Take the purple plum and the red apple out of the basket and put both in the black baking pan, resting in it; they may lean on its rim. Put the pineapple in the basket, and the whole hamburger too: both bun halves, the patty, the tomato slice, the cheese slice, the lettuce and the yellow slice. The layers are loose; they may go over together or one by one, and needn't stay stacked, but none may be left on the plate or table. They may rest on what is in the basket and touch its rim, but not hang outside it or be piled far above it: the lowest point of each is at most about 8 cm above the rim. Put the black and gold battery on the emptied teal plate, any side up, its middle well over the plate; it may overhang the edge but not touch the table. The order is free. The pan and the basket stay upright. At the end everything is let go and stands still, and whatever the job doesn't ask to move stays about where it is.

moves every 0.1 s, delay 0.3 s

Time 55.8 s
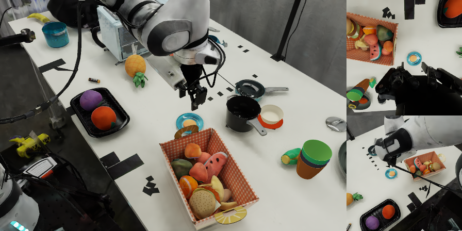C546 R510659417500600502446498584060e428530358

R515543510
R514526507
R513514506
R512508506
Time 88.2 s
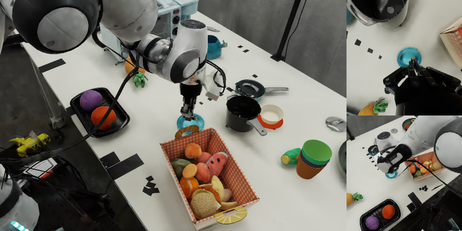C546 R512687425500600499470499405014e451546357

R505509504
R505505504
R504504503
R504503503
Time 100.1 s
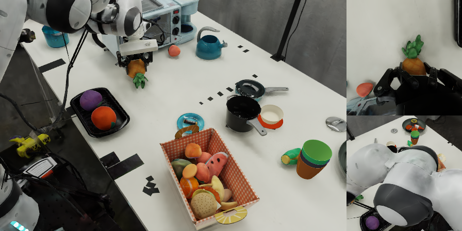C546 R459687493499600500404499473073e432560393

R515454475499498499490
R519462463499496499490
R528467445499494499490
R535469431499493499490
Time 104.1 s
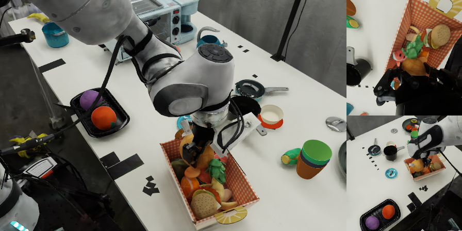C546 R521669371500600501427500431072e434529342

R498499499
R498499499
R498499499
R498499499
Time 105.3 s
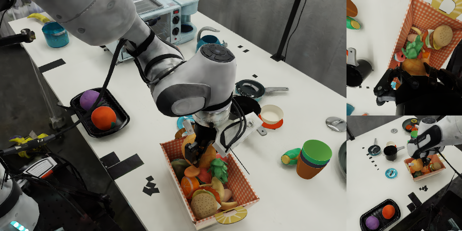C546 R521670371500600500427500432072e435529343

R498499499
R498499500
R498499500
R498499500
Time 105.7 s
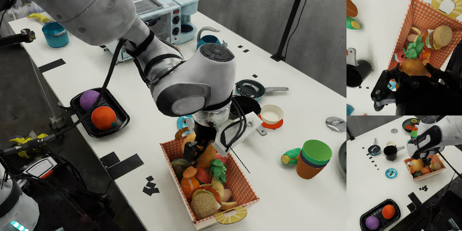C546 R521670371500600500427500432088e435529343

R498499500
R498499500
R498499500
hold
hold
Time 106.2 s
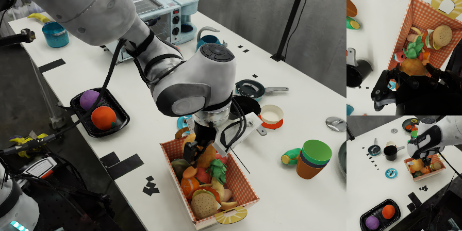C546 R521670371500600500427500432088e435529343

hold
hold
hold
hold
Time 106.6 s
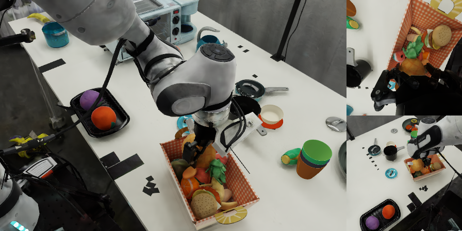C546 R521670371499600500427499432088e435529343

hold
R500495501
R500491500
R500478500
R501467500
R501452501
R502441501
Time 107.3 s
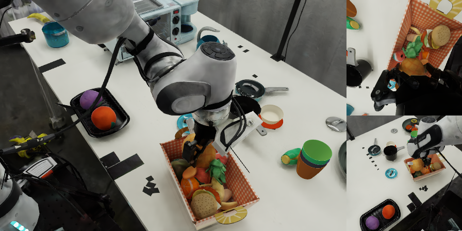C546 R521668370499600500426499433088e433528342

R502440501
R502445502
R501460502
R502474502
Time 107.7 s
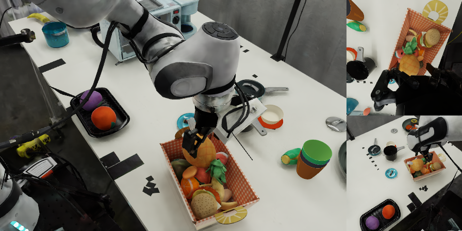C546 R521653370499600500426499433088e425525341

R503488502
R504497502
R504501502
R505502502
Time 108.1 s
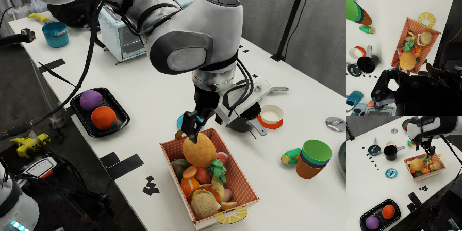C546 R520642370500600500426500433088e418522340

R505501502
R505502502
R504502502
R503503501
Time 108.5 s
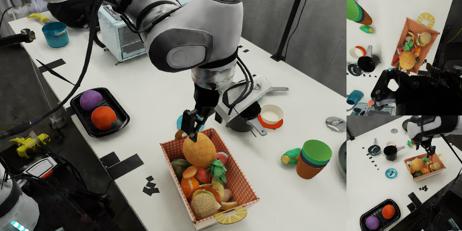C546 R520642370500600500427500432088e418522340

R502502500
R501501499
hold
hold
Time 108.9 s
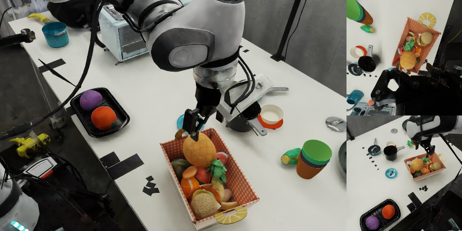C546 R521642371499600500427500432088e419522340

hold
hold
hold
hold
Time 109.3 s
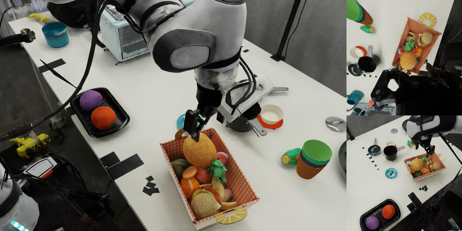C546 R521642371499600500427499432088e419522340

hold
hold
hold
hold
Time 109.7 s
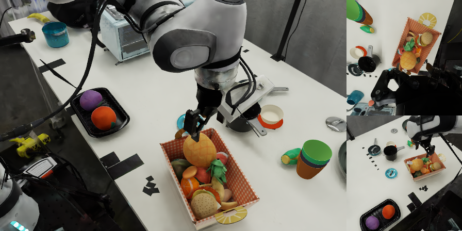C546 R521642371499600500427499432088e419522340

hold
hold
hold
hold
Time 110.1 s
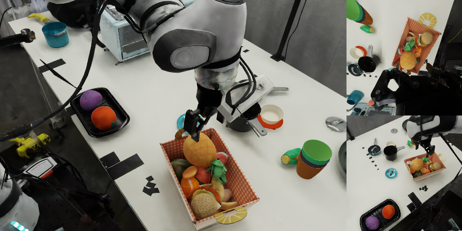C546 R521642371499600500427499432088e419522340

hold
hold
hold
hold
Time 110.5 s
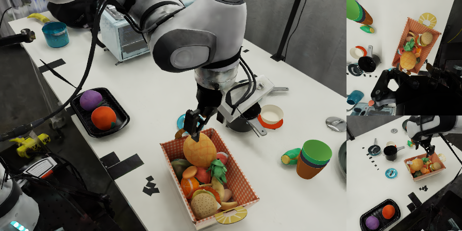C546 R521642371499600500427499432088e419522340

done
